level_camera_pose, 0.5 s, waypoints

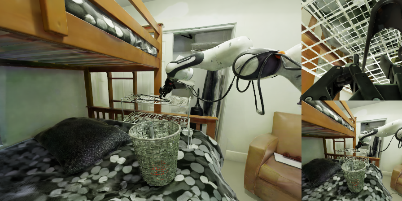R 96 160 981, -37 84 39, -74 -2 -67, 40. Camera 558, 0 20 98, 100 0 0
R524540495463584539426498433040

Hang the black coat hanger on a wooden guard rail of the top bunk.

R523546497462583541427500432039
